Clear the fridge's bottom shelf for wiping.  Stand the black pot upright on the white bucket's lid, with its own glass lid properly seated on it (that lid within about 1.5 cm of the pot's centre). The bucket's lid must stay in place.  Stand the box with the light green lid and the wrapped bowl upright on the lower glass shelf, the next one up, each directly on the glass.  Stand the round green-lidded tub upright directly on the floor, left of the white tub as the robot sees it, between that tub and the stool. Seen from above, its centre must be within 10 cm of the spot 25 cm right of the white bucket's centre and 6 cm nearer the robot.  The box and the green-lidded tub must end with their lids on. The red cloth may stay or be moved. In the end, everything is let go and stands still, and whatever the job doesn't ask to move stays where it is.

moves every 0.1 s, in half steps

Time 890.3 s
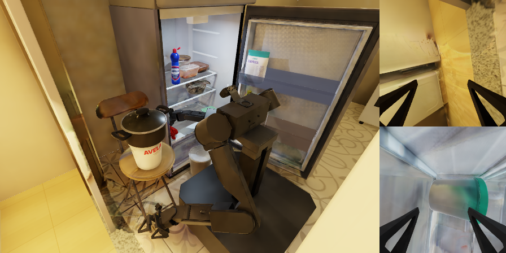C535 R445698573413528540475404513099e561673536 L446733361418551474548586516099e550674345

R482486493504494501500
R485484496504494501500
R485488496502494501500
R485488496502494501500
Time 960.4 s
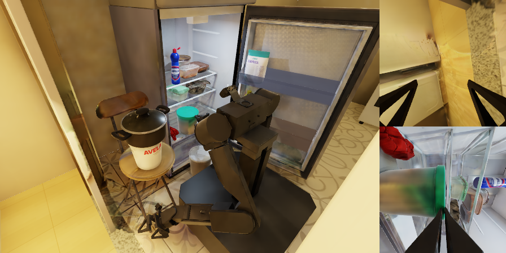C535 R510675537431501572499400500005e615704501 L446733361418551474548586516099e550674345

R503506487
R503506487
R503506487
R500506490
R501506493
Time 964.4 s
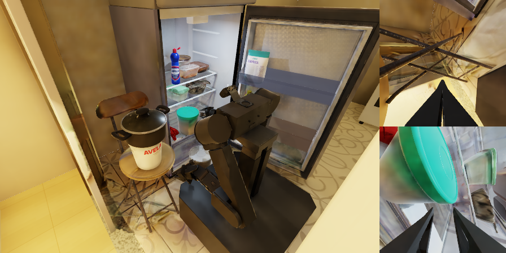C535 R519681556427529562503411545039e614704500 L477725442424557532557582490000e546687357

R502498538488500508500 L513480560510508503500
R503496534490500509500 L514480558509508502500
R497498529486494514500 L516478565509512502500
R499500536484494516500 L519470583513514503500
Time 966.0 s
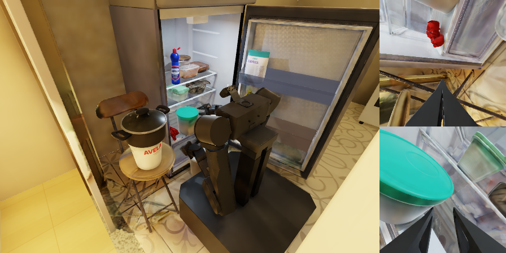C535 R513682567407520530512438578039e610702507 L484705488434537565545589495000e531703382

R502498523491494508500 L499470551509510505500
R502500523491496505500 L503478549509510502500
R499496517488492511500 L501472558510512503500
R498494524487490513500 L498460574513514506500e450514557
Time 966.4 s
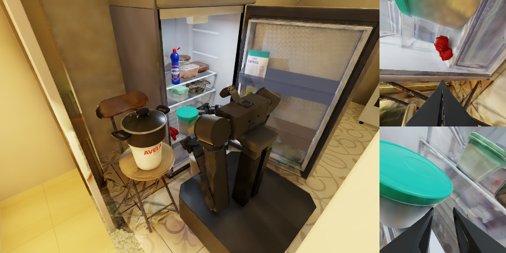C535 R512683567404516523511445583039e609702509 L484700496437531571541591497000e526706388

R501496521492494506500 L499470554510510503500e460510542
R503496521 L500476550507512504500
R505494512 L498476556510514503500
R507494511 L492462572512516507500
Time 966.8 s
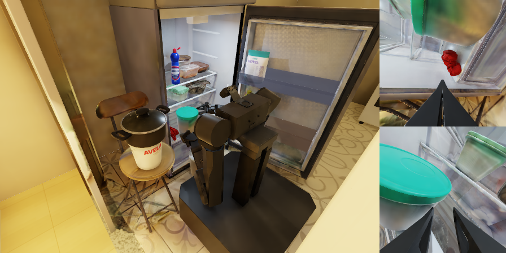C535 R511683569403514519509449585039e609701511 L483692508444522580538592502000e518707397

R507494511 L492474550509510505500
R507492511 L494478547507510504500
R505494509 L496482551507512504500
R502494507 L492472556509512505500
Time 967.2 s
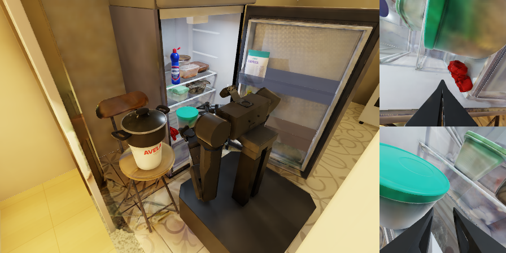C535 R512683570403514520509448585039e609700512 L482686518449515585535593505000e512708405

R502496504 L492476548509508505500
L497492526503504503500
L499498523502504501500e477496515
L500490526503506503500e476496516
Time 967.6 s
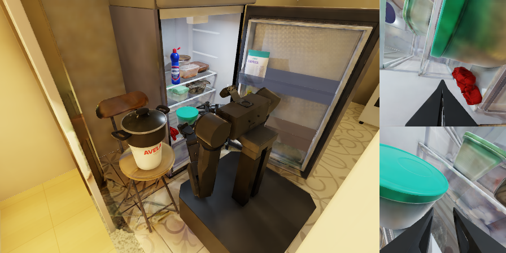C535 R512682570403514520510448585039e609700512 L481684522452511587534594507000e509707409

L498488527503506503500
L493492521503504503500
L497498519
L496496517502504501500
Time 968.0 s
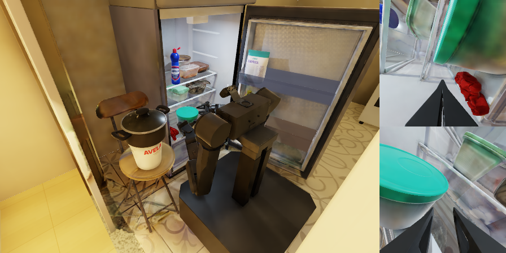C535 R512682570403514520510448585039e609700512 L481681526454508589533594509000e506707412

L497492519
L496492517503504503500
L498496514
L499502507
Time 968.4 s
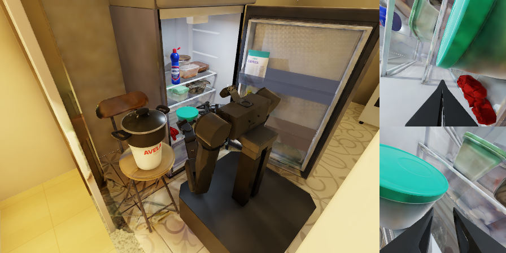C535 R512682570403514520510448585039e609700512 L480680528456506590532594510000e504707414

L501504506
L502502504
L502502504
L502500504
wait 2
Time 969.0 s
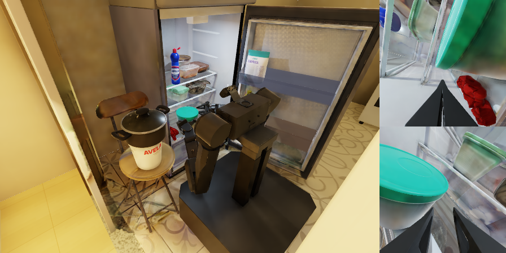C535 R512682570403514520510448585039e609700512 L480680529456506590532594510000e504706414

hold
hold
hold
R488500498500500500461 L497500510
R477500499500500500461 L495500522
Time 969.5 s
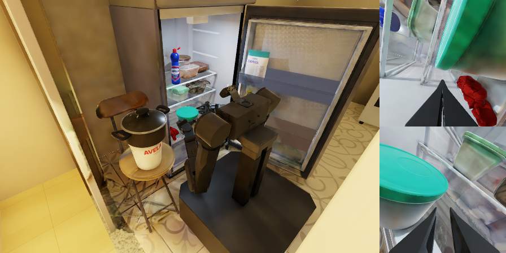C535 R512682571403514520510448585015e609700512 L480680530456506590532594509000e504706415

R468500494499500502475 L495500527
R465502489497498500495 L497500526
R463506469 L511500527
R467504462499494502500 L524496528503502497500
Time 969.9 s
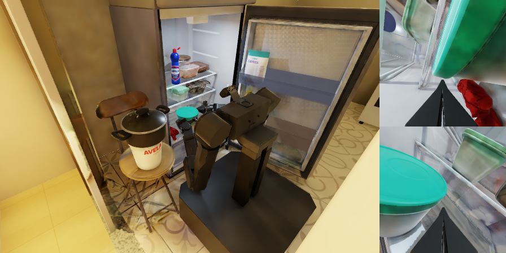C535 R508682571403514521511449585000e606700513 L479681534457506590532594509000e502706419

R472500461500492503500 L527496520503504497500e497498516
R477500465500492503500 L521498512501506498500e491496508
R481498469500494503500 L517496511500508500500
R479498462497490503500 L519494511501506498500
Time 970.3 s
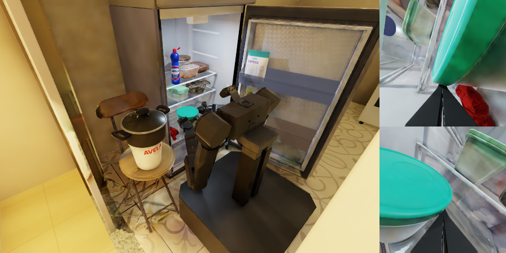C535 R507682570403514521511448585000e605701512 L482680536458506590534594509000e502706421

R478488464499490504500 L518486510503506500500
R477480465501490506500 L515482507504506501500
R478474464502490507500 L513474506506504502500
R477468465502490507500 L514466509506504502500e478494511
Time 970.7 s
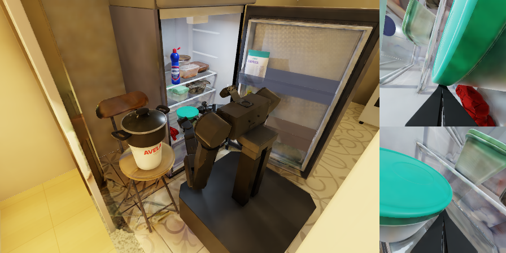C535 R507682570403514520510449585000e605701512 L482681536458507590533594509000e502705421

R477460465504490508500 L514460509506506502500e476492514
R476454467505490509500 L518454510506508505500
R474456465504492511500 L519458505509506502500
R476458467504492511500 L522458505510506500500
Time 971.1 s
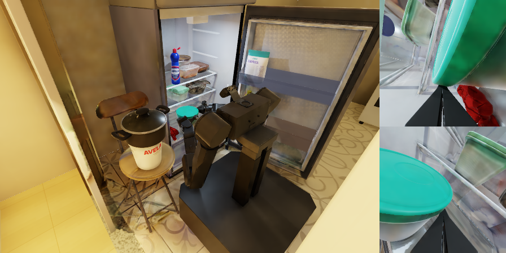C535 R507681569403515520510449586000e604700513 L481680537458508590533594507000e499704422

R476462467504492511500 L522462505510506500500
R476464467504490511500 L521464507510506500500
R476466467504490511500 L521464507510506500500
R476466467505490509500 L521464507510506500500
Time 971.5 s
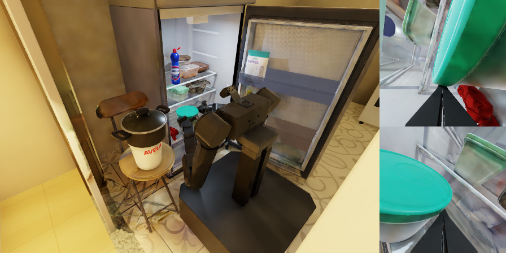C535 R507680569403514520510449586000e604700512 L481679537458508590533594507000e499704422

R476468467504492508500 L521466507510506500500
R476468467504492508500 L521466507510506500500
R477468465504490508500 L519466505510504500500
R475468464504490511500 L519468505507504501500
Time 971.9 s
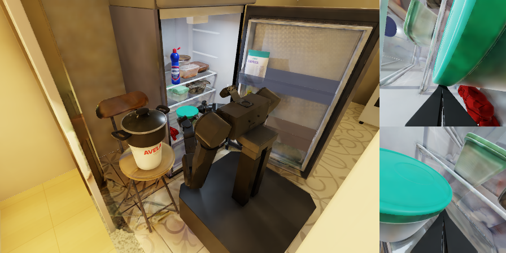C535 R507680569403515520510449586000e604700512 L481679537458507590533594508000e499704422

R476468467504490511500 L521468507507506501500
R477470468504492508500 L521466507509506502500
R477472465505492507500 L521464507510506500500
R477470465504492508500 L521466507510506500500
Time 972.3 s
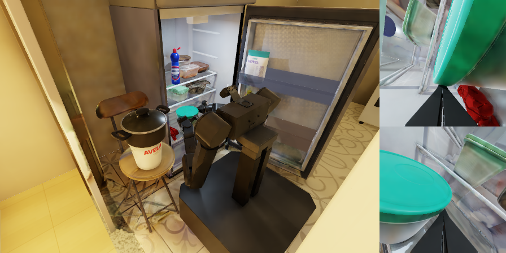C535 R507680569403514520510449585000e604700512 L481679537458508590533594507000e499704422

R477470465504490508500 L521466507510506500500
R477470465504490508500 L521466507510506500500
R476470467504490508500 L521468507507504501500
R476470467504490508500 L521470507507504501500
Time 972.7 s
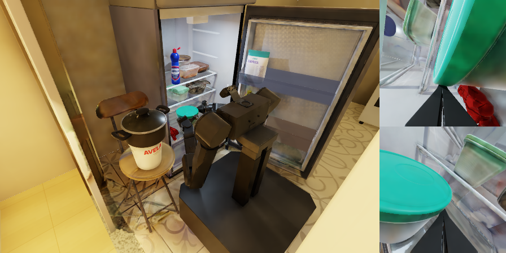C535 R507680569403514520510449585000e604700512 L481679537457508590533594508000e499704422

R476470467504492508500 L521468507510506500500
R476470467504492508500 L522466508510506500500
R476470467502492510500 L521468507507506501500
R476470467502490510500 L521470507507506501500
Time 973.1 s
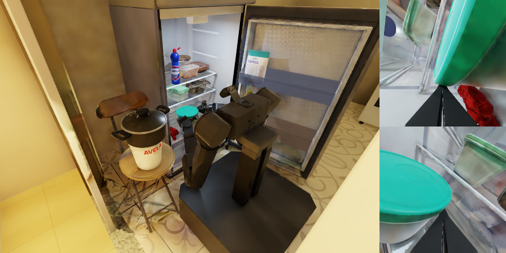C535 R507680569403515520510449585000e604700513 L481679537458507590533594507000e499704422

R476470467502490510500 L521466507510506500500
R476470467502490510500 L521466507510506500500
R476472467504490508500 L521468507507504501500
R477472465504490508500 L521468507507504501500
